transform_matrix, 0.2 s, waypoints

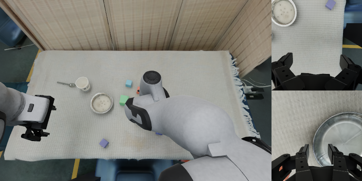R 516 -109 42, 0 1 -100, -98 19 0, 36. L 332 256 319, 2 -1 -100, -100 -2 -2, 85. Camera 240 -74 858, 40 3 -91, 7 -100 0
right matrix: -0.189 -0.982 0.000 0.516 -0.982 0.189 0.014 -0.109 -0.014 0.002 -1.000 0.042; gripper: 0.036
left matrix: 0.022 -1.000 0.020 0.332 -1.000 -0.023 -0.013 0.256 0.014 -0.020 -1.000 0.319; gripper: 0.085

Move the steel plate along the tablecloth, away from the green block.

right matrix: -0.187 -0.982 0.002 0.522 -0.982 0.187 0.001 -0.109 -0.001 -0.002 -1.000 0.029
